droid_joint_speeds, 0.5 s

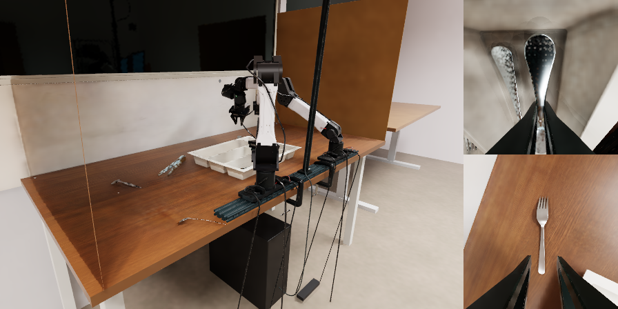R joints 14 148 149 -77 20 77, 546 -178 112, 29 -28 -91, -89 -43 -16, 32. L joints -49 100 56 -51 -5 38, 181 64 29, -1 13 -99, -100 -5 0, 9. Camera -530 913 428, 69 -66 -31, -69 -72 0

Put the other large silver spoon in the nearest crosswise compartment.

[0.00, 0.03, 0.05, -0.03, 0.01, 0.01, 0.65, 0.00, 0.00, 0.00, 0.00, 0.00, 0.00, 1.00]
